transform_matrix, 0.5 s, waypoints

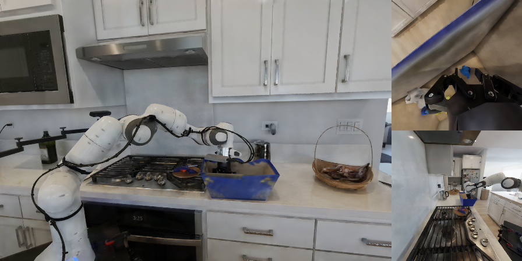R 687 -93 46, -20 -13 -97, -23 97 -8, 52. Camera 51 -812 519, 54 82 -17, 83 -55 -3
matrix: -0.953 -0.225 -0.203 0.687 -0.203 0.971 -0.127 -0.093 0.225 -0.080 -0.971 0.046; gripper: 0.052

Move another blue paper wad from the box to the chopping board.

matrix: -0.957 -0.215 -0.194 0.689 -0.193 0.973 -0.126 -0.097 0.215 -0.083 -0.973 0.020
